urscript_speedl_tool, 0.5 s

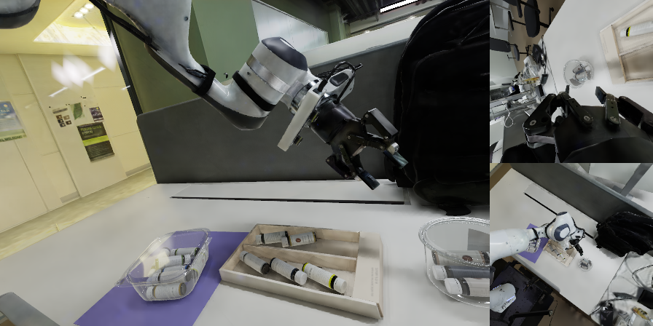R 217 177 400, 40 72 -56, -42 69 58, 60. Camera 341, -6 24 97, 97 22 0

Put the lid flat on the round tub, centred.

speedl(in_tool([0.000, 0.001, -0.001, 0.00, 0.00, 0.00]), a=5)
rq_move(69)
